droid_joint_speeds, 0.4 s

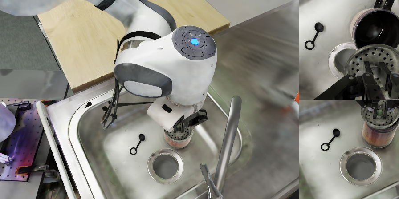R joints 2 21 -7 -113 7 135 77, 618 -36 10, 3 4 -100, 100 7 3, 17. Camera 550 -322 610, -2 53 -85, 100 5 0

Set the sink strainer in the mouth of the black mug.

[0.00, 0.00, -0.01, -0.01, 0.00, 0.02, 0.01, 1.00]
